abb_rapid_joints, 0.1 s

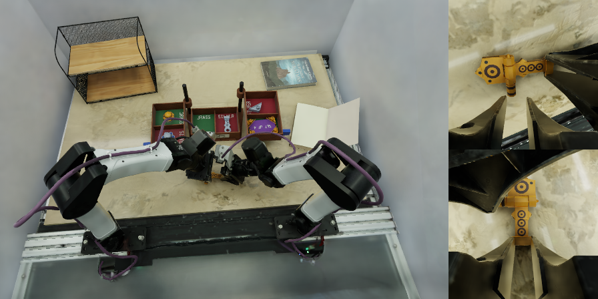R joints 40 85 19 28 -29 -21, 194 -50 25, 21 81 -55, 96 -26 -2, 22. L joints -55 97 57 -27 -2 -40, 182 8 44, 23 -30 -92, -29 -93 23, 25. Camera -166 -35 902, 47 -3 -88, -8 -100 -1
T_ROB_R: MoveAbsJ [39.7,85.4,19.3,28.3,-29.1,-20.5], vmax, fine, tool0;
T_ROB_R: g_MoveTo 21.9;
T_ROB_L: MoveAbsJ [-55.1,97.2,57.0,-26.8,-1.8,-39.8], vmax, fine, tool0;
T_ROB_L: g_MoveTo 25.2;

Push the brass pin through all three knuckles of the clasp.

T_ROB_R: MoveAbsJ [39.4,85.6,19.2,29.0,-28.7,-20.6], vmax, fine, tool0;
T_ROB_R: g_MoveTo 34.0;
T_ROB_L: MoveAbsJ [-53.5,89.4,53.6,-33.0,-1.0,-38.6], vmax, fine, tool0;
T_ROB_L: g_MoveTo 25.5;
